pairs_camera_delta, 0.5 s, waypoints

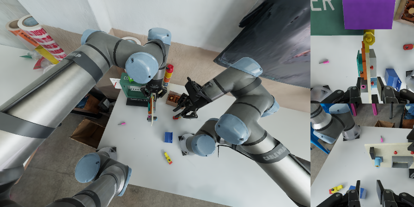R 110 49 476, -62 53 58, -16 -80 57, 33. L -14 -25 535, -9 61 79, 100 8 5, 32. Camera 762, 7 -38 -92

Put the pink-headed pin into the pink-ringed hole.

R: position x=+0 y=+0 z=+0 rotation rx=+0.1 ry=+0.0 rz=+0.0 grip=+1 | L: position x=+5 y=-49 z=-66 rotation rx=+6.3 ry=+13.0 rz=+23.6 grip=+1
